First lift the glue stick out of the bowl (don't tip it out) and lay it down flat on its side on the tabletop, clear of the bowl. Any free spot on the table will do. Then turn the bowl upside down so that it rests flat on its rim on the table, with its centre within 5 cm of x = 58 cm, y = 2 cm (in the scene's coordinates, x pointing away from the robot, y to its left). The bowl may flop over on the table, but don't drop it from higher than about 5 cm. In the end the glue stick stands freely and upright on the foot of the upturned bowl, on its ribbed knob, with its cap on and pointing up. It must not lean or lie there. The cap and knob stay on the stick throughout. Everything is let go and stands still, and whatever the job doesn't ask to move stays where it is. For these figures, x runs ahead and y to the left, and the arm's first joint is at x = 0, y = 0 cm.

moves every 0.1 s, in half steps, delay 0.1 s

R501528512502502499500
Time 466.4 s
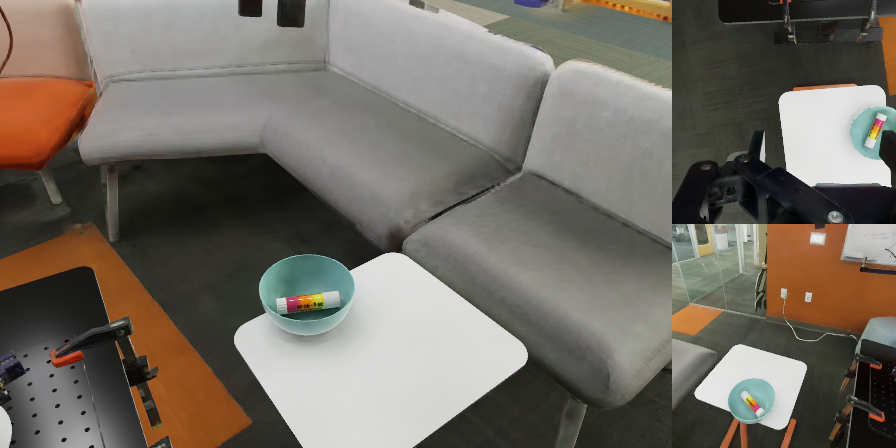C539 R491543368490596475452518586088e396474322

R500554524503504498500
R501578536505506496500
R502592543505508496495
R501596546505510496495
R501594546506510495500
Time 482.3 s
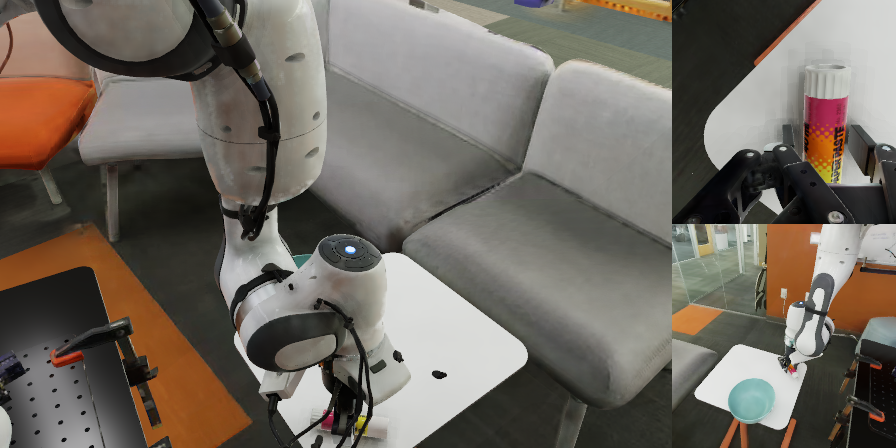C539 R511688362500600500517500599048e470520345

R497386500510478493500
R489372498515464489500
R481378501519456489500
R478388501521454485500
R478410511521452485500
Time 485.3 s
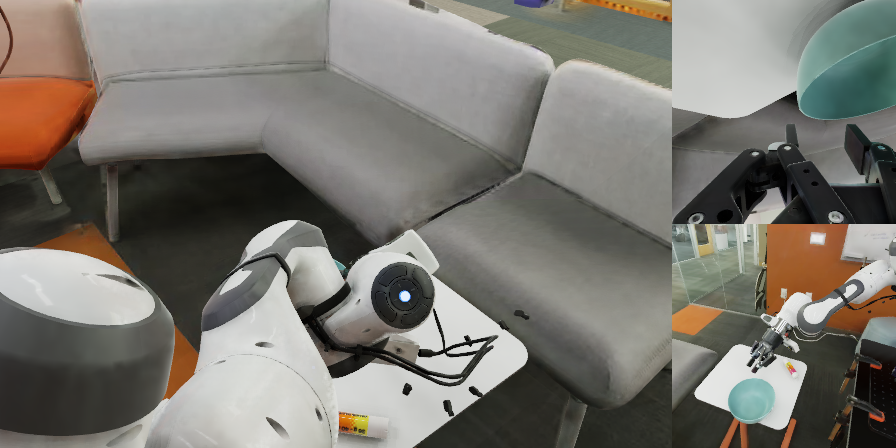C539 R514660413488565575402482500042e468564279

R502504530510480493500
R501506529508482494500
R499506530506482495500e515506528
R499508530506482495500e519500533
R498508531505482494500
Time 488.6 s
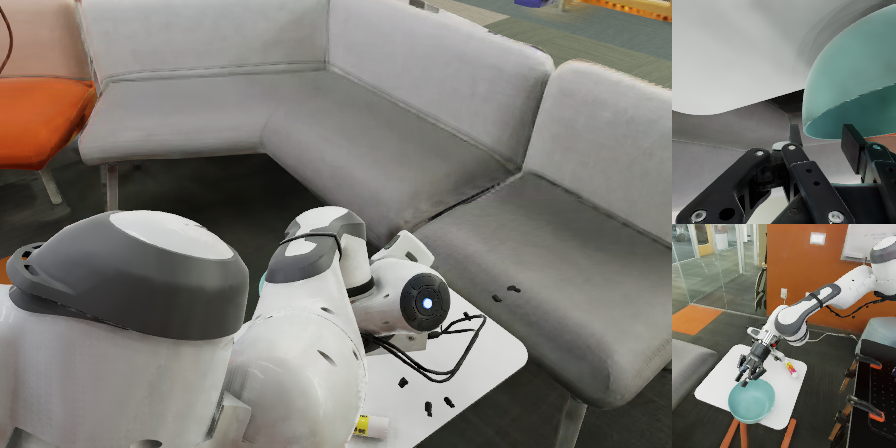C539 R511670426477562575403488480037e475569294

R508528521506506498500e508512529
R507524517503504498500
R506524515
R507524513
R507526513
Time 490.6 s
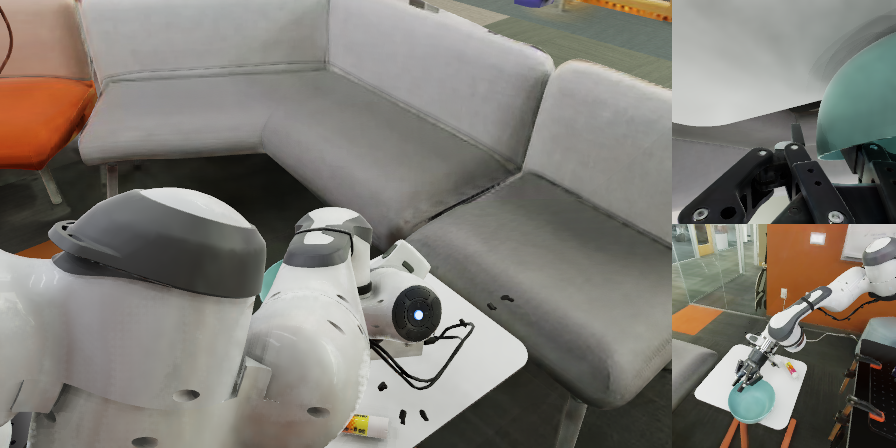C539 R512676429479560577402489482024e477569300

R500500503500500500475
R500500503500500500485
R498500501500500500493
R500500500500500500493
R500500500500500500493
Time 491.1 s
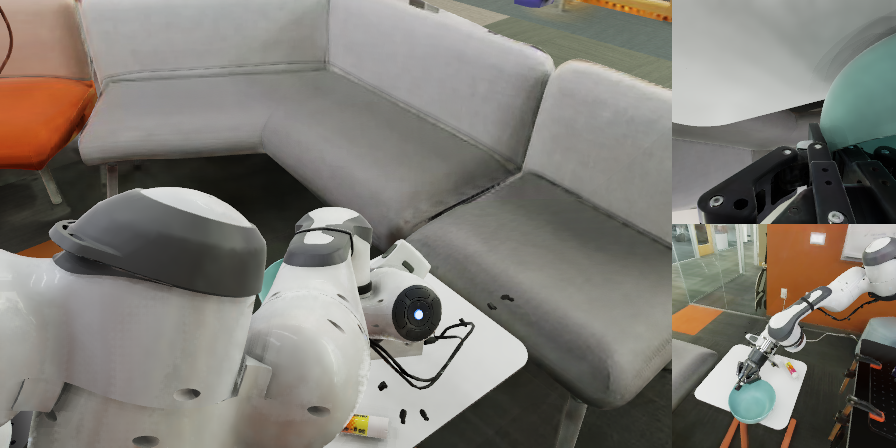C539 R512676429479560577402489482006e477569299

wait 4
R499468498503504515493
R498436497507508527493
R493420480509510540493
R489412464511508549493
R481426442511506549493e482464441
R478442435509504547493e483464446
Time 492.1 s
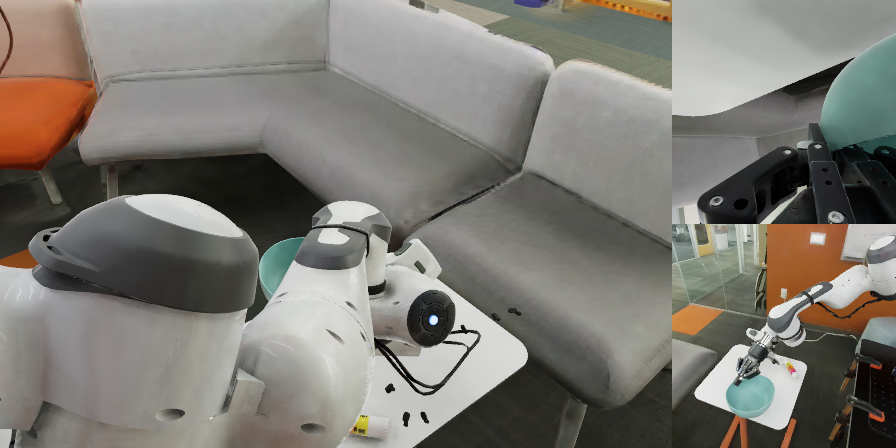C539 R513668427473552581405471487006e476568296

R474454440506502540493
R475464459504498526493
R475472466502498520493
R475476469502498520493
R474476467502498520493e498464487
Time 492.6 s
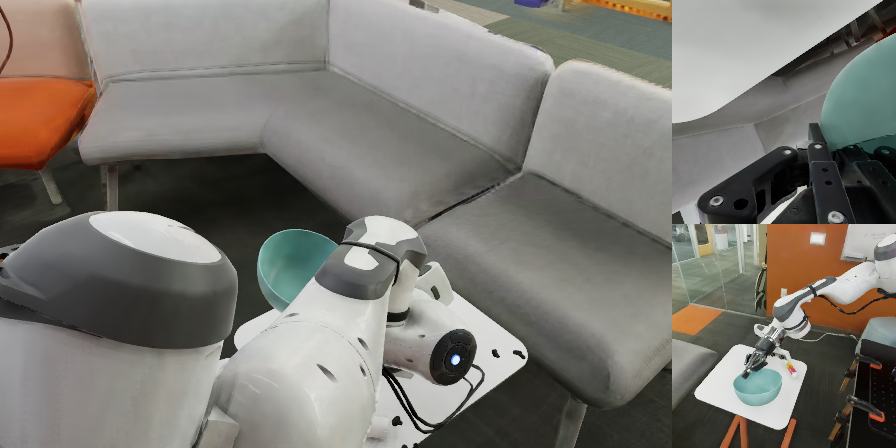C539 R512664420469543584411457489006e474566290

R477476465502498520493e499462488
R479476464503496518493
R482474464501494514493
R482474464502494513493
R483476470503494510493
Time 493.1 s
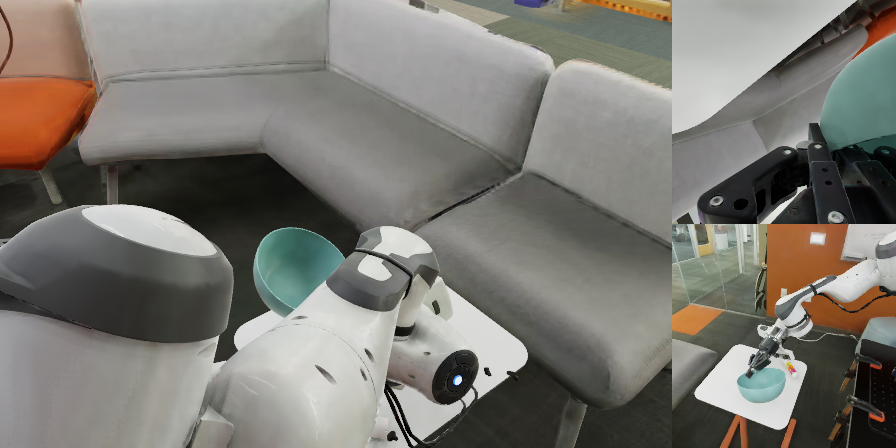C539 R510663417466539585415449490006e474564289

R485478476487510544493e509450509
R486480481473526579493e516434526
R486482483459536604493
R488482487451538614493
R490480490448540619493
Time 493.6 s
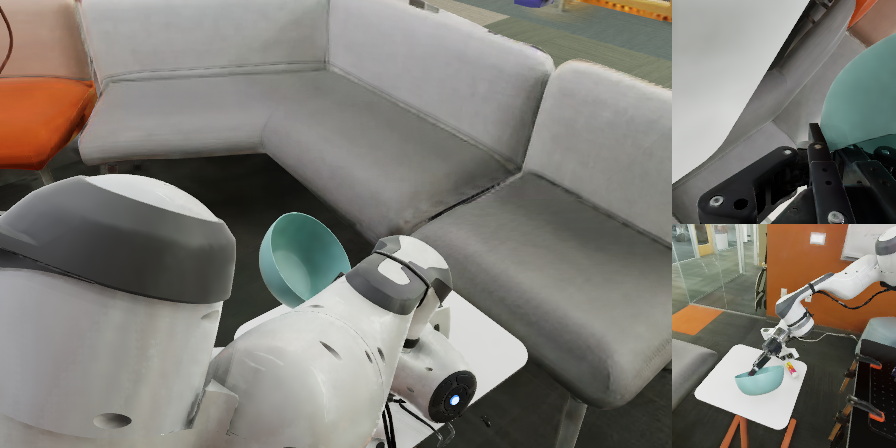C539 R510663415466536587445417513006e475559292

R490478490447540622493
R492478489447542622494
R492478489448542623494
R492478489448544623494
R492478489448544623494
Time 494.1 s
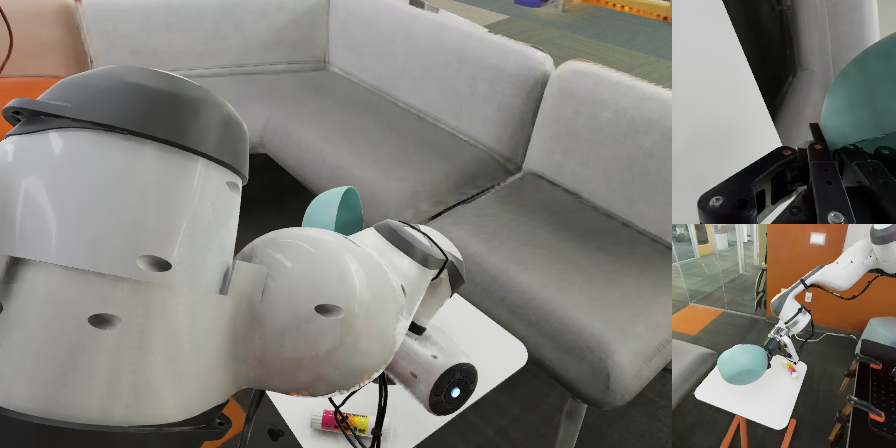C539 R509663415465537586524415546006e479549301

R490478490449546625494
R491478491451546624494
R490478493451548624494
R491478494451548624494
R491478494467532591494e500458544
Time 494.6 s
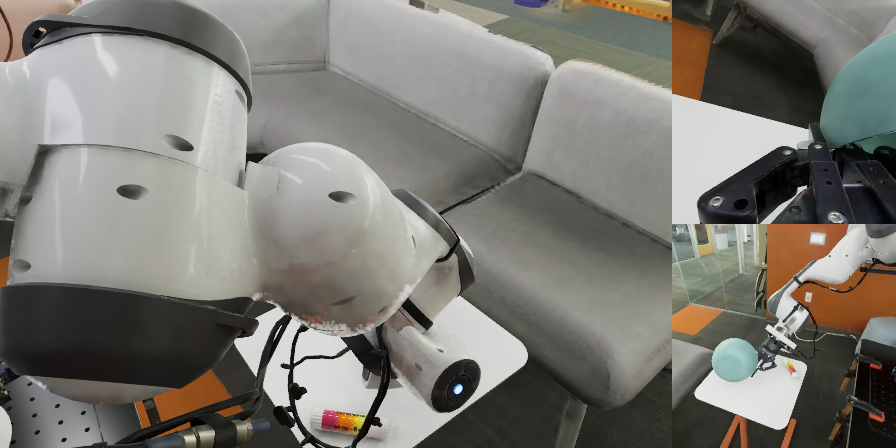C539 R509663414465538586585474546006e480542310

R491476494481516556494e498468531
R491476494492506530494
R491476494497502520494
R489478495499502516494
R489478495501500514494
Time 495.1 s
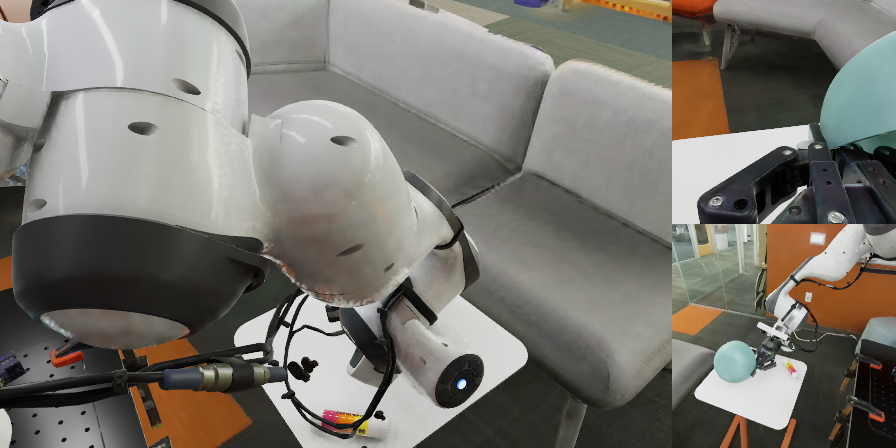C539 R509663414464538585592496540006e480539314

R489482495500500510494
R492486499
R493492500
R493496500
R493500500
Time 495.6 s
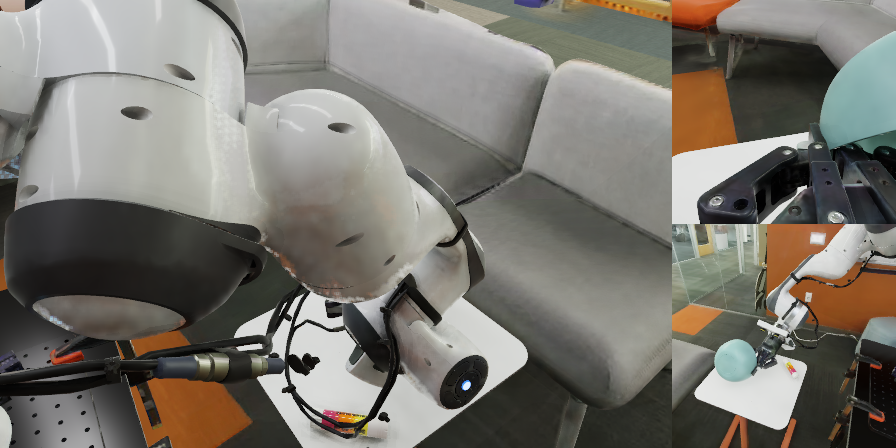C539 R509660414463537585592500540006e480538314

R496502498
hold
hold
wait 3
R497500482504500512494
R494498465505500528494
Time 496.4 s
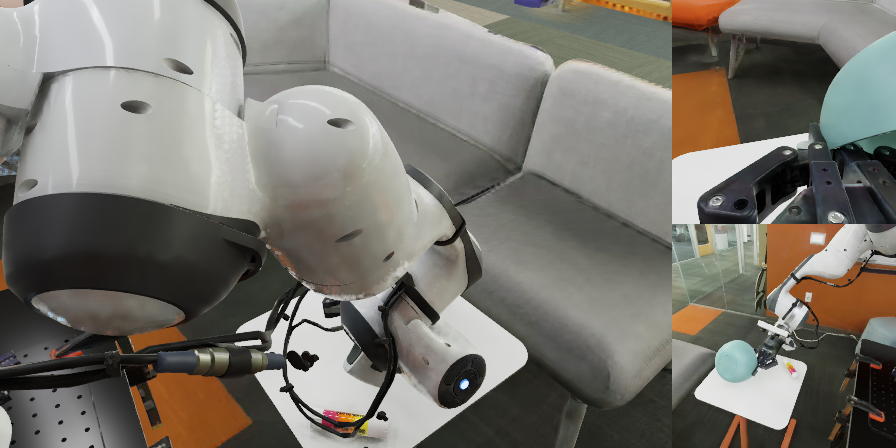C539 R508660413462536585592501540006e480538314

R491498447506498540494
R496500439507498547494
R495506442507498547494
R495514452507498544494
R494520465506498535494
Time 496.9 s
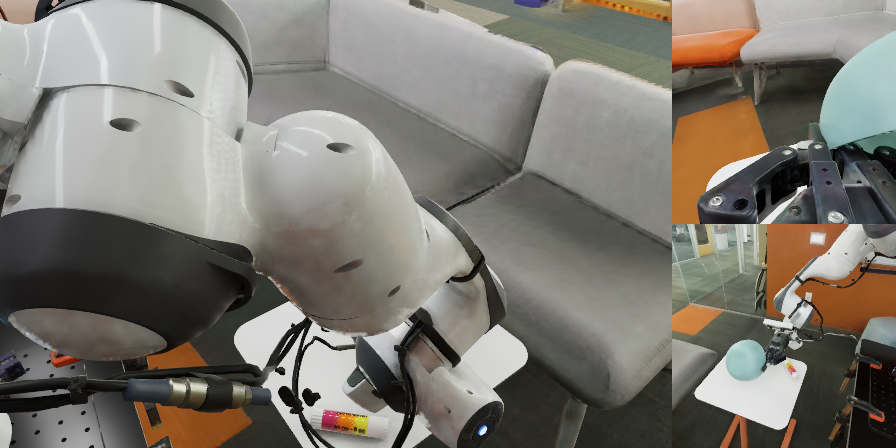C539 R505658402454523586588524541006e480541312

R497528475505498531494
R498532484504498526494
R499532488504498522494
R500532490504498519494
R500534493502496516494
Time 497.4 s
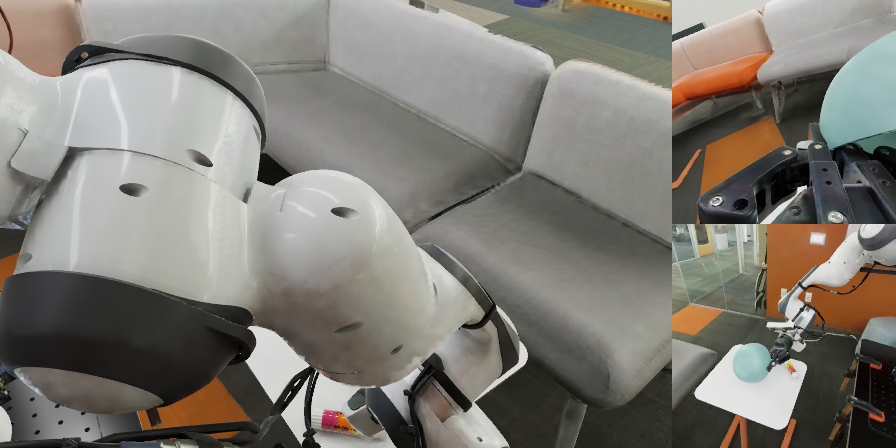C539 R504660399452514586584537541006e480548310

R501536494502496513494
R500536497501496512494
R500532500501496509494
R500528500500496507494
R497524500501496504494
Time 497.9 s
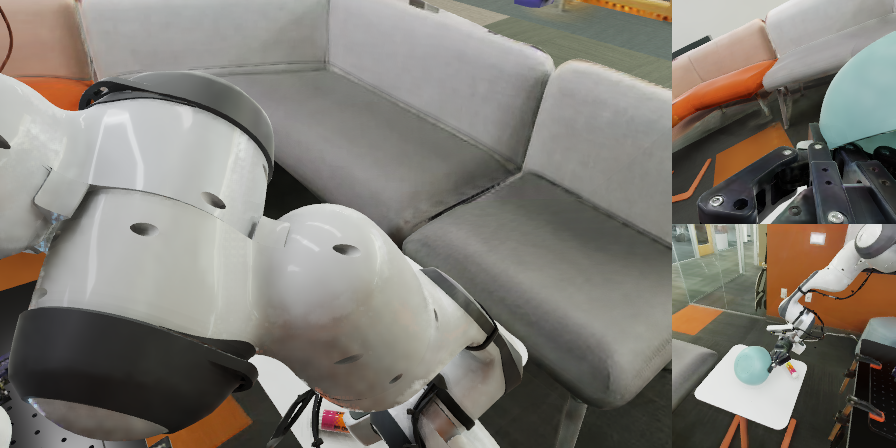C539 R505662398451511587581542540006e481553309

R497520500
R496520501
R496518501
R496516501
R498512501
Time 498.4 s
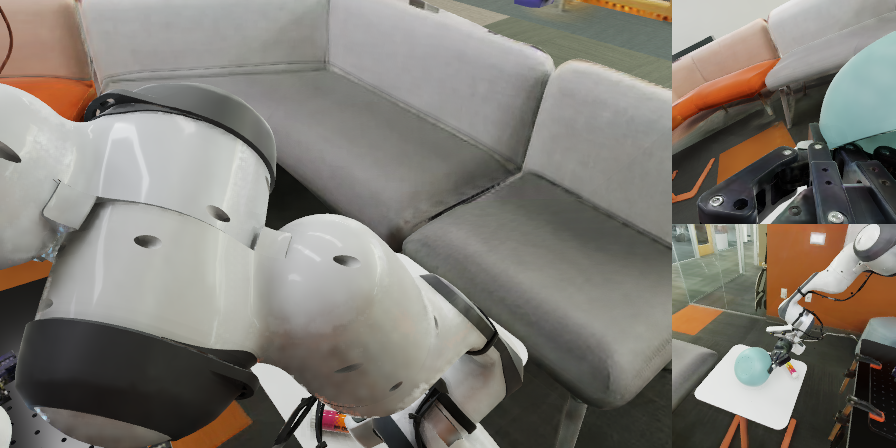C539 R504664398450511586580542542006e481555310

R501506502
hold
hold
hold
hold
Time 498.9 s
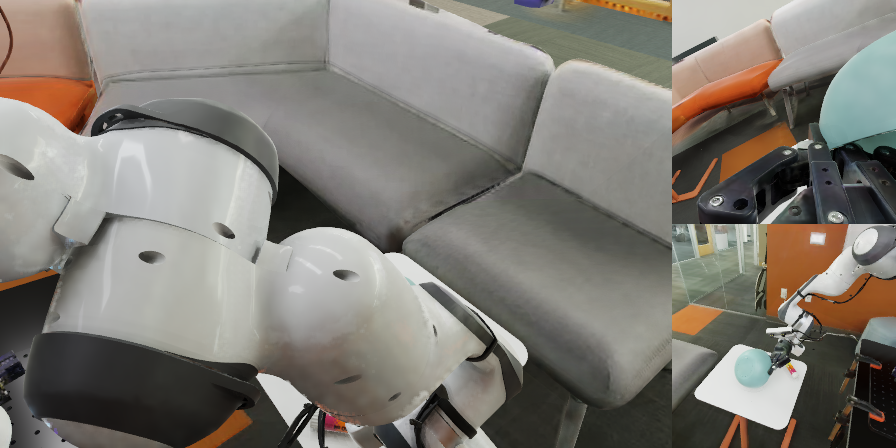C539 R504665398449510586580543542006e481557310

hold
hold
hold
R500500500500500500520
R500500500500500500520
R500500500500502500519
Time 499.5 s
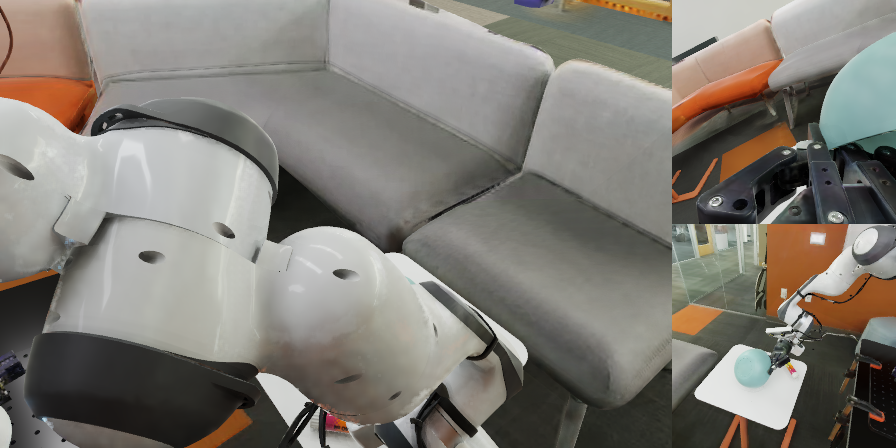C539 R505665398449510586580543543016e481557310

R499502498500502500509
hold
hold
hold
hold
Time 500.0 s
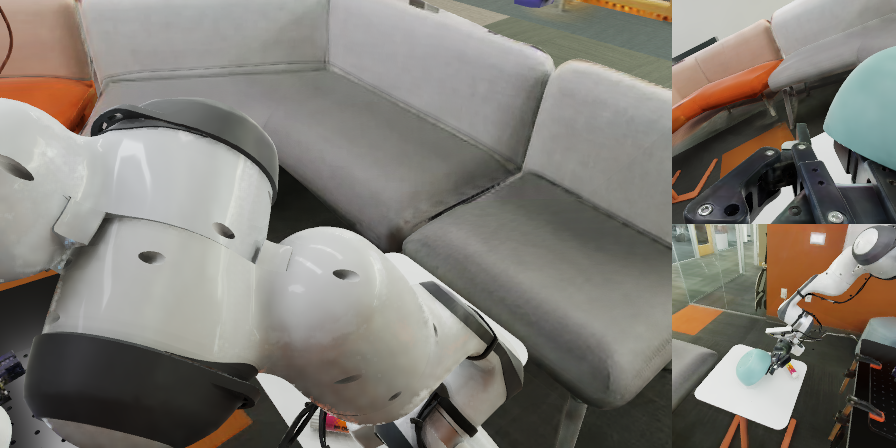C539 R505665398449510586580543543026e481557310

hold
hold
hold
R501516492485500493500
R502534482470502489500
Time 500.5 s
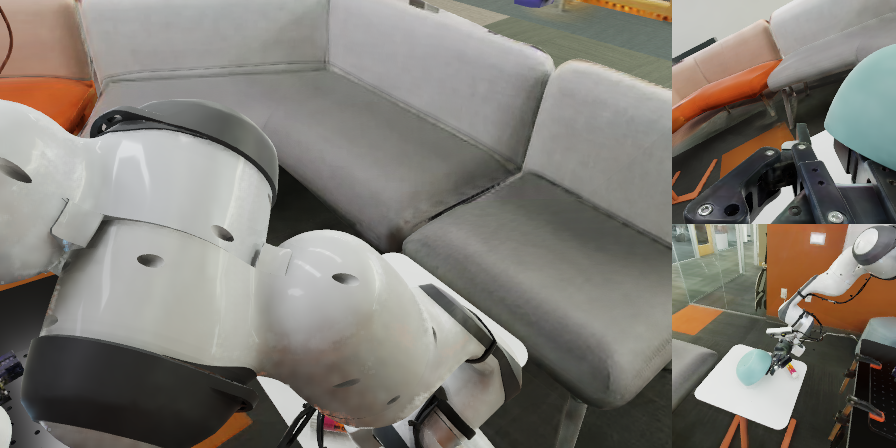C539 R505666398450511586580543541026e481556310

R499544471460500485500
R494544465451498483500
R490544458446496482500
R488544457443496482500
R473532453452496485500
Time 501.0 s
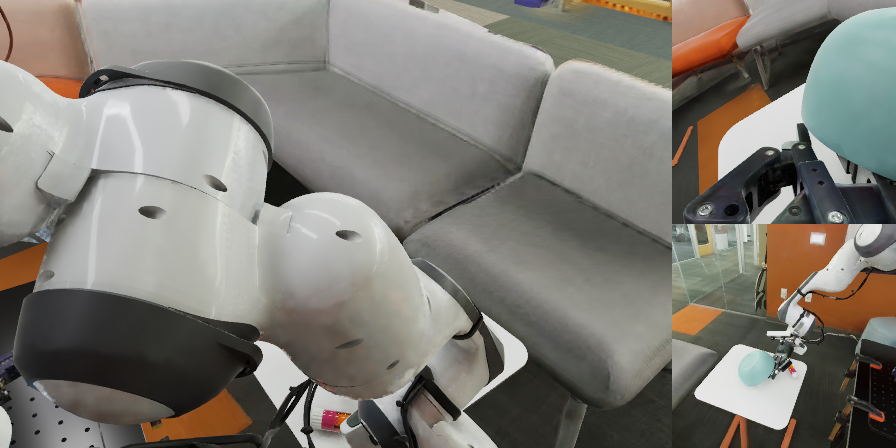C539 R506678393456538581586543526026e481549312

R459520450463496490500
R451504452477498495500
R452496453486498498500
R459490460492500499500
R475488471
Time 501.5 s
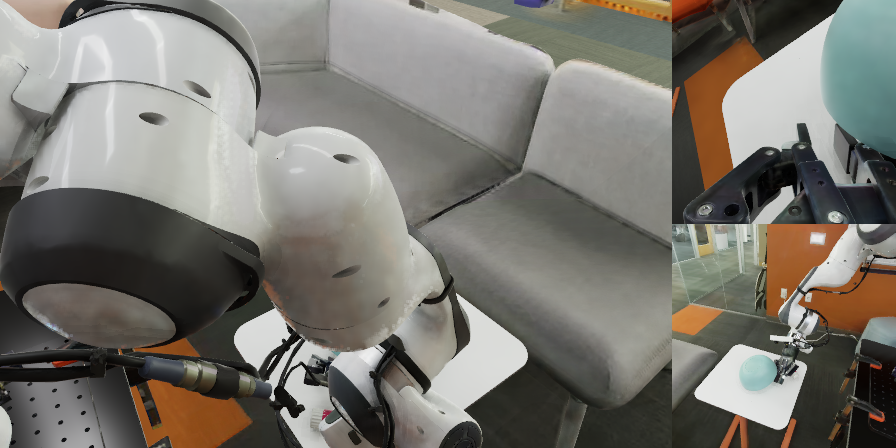C539 R498682387456551574587544521026e480541315

R479486478
R483486480
R484486482
R486486481
R486488481
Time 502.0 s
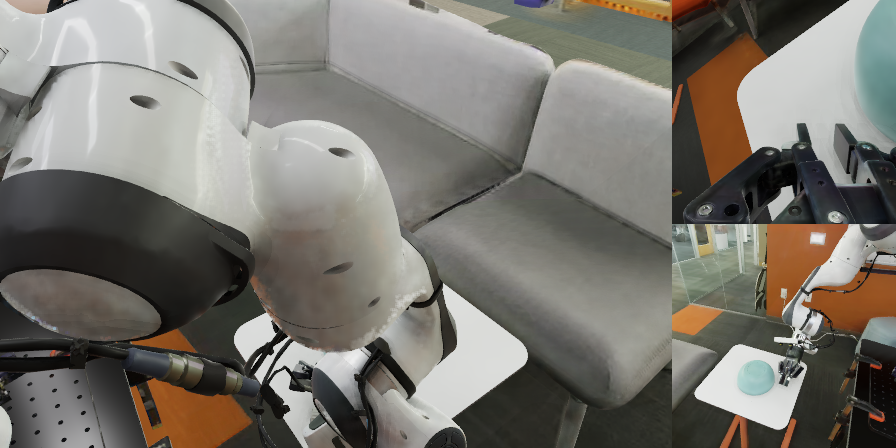C539 R494682385456552573587545520026e480538313

R488488479
R490488483
R495488486
R499488488
R503488490
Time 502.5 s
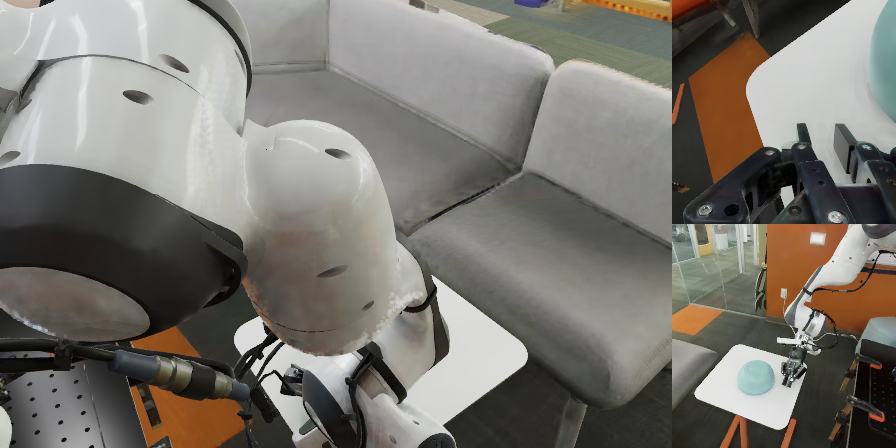C539 R491682383456552573587545520026e479537313

R506490491
R506490491
R506490491
R504492492
R501492494
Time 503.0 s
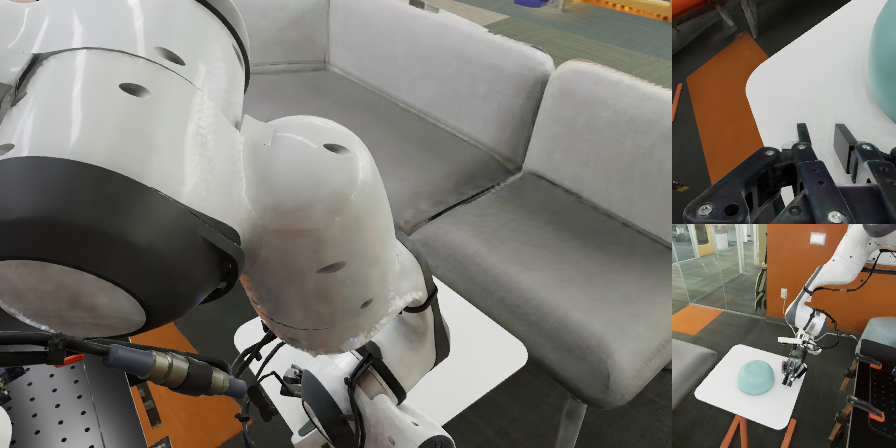C539 R492681382457552574588543520026e479536313

R499496498
R497498502
R496500505
R498500504
hold
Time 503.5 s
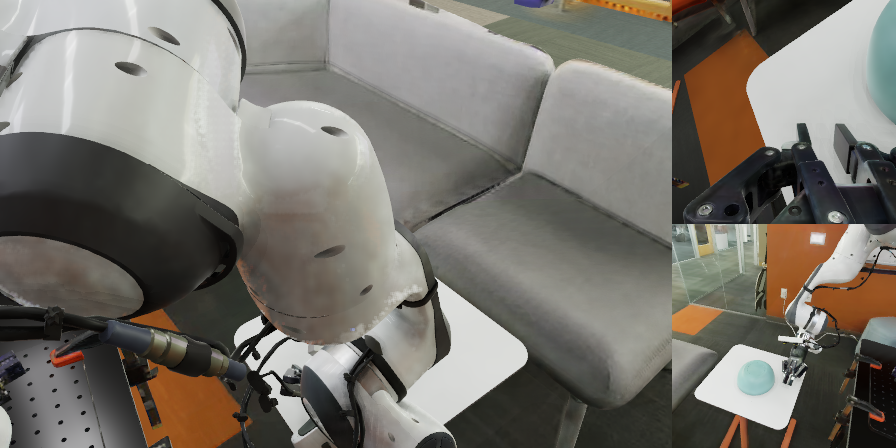C539 R492680382457553573588543520026e479535313

hold
hold
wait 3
R509482496504486495500
R516466488507472490500
R522456479507458485507
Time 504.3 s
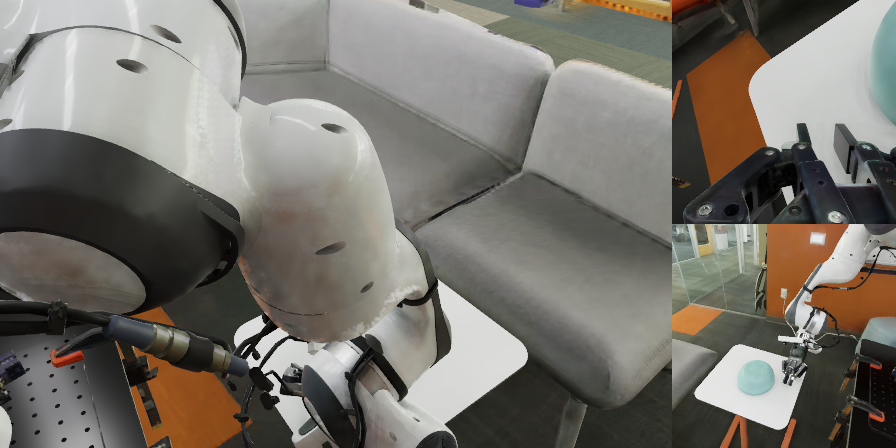C539 R492678382455552573588541525026e479534314

R524452475507452483507
R526458474506450481508
R526466474506450481500
R528480470506448481506
R528488467506448481500
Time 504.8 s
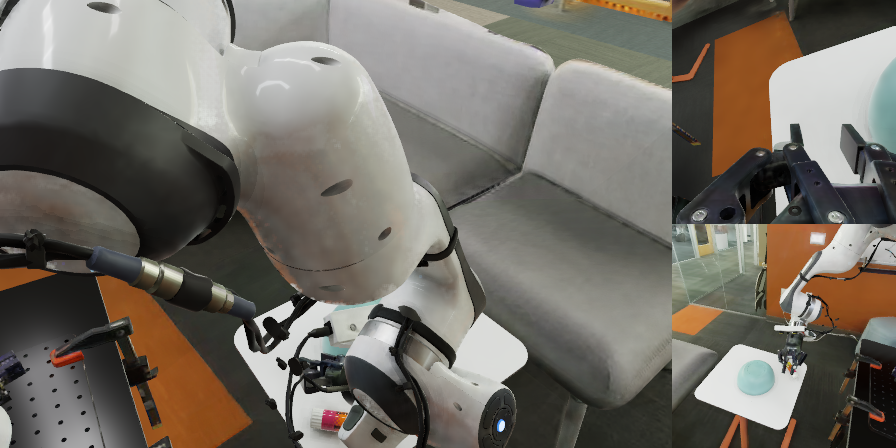C539 R498669378441554561580529552036e478530317

R533498464506448481506
R536504464506450481500
R539510462506450481505
R542516462506450481500
R543520464507450483506
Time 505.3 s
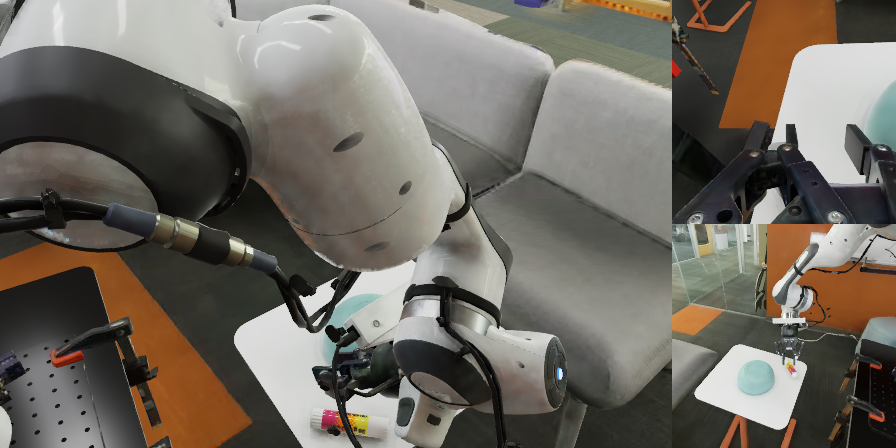C539 R504665372432559544563517575045e478530321

R543524464507450483500
R546526465507448483506
R544526466507452483500
R536526474505464487500
R532526477505468489500
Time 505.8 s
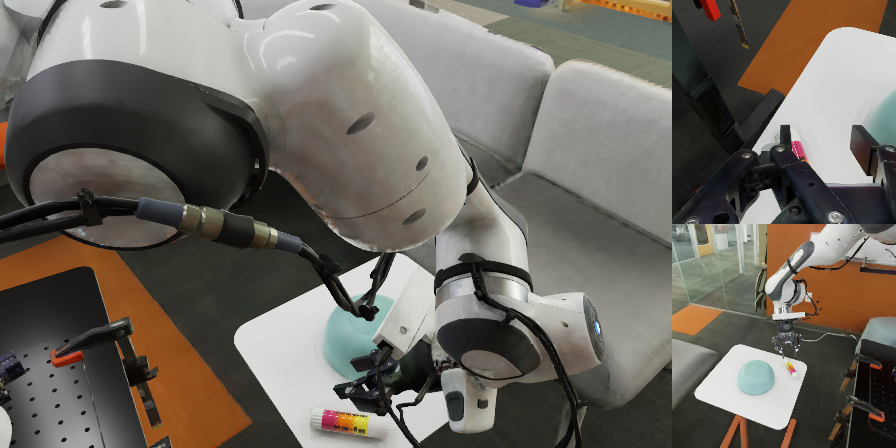C539 R510664366429564527541507591051e479533324

R528524477503470490500
R528524477503472490500
R525524480503474490500
R523524481501476492505
R523524481501478492505
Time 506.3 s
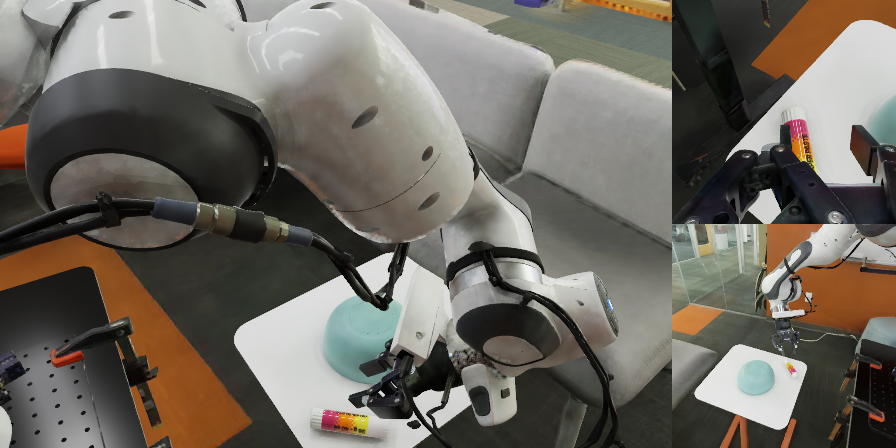C539 R514665363429567519527502596052e479535326

R524522482501478492500
R521522485500480493500
R516522488499486496500
R511522492499490496500
R510524493499494498500
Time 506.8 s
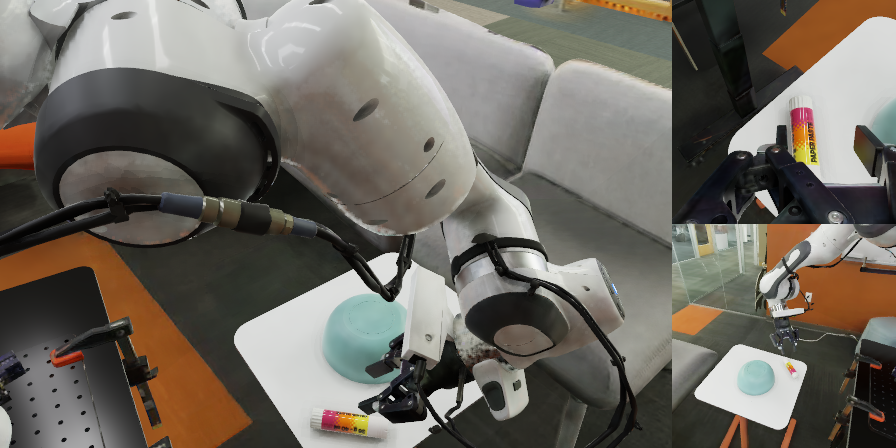C539 R516664362429569514519500598056e479535327

R509524491499494498500
R509524491
R506520495
R504514499
R504506502
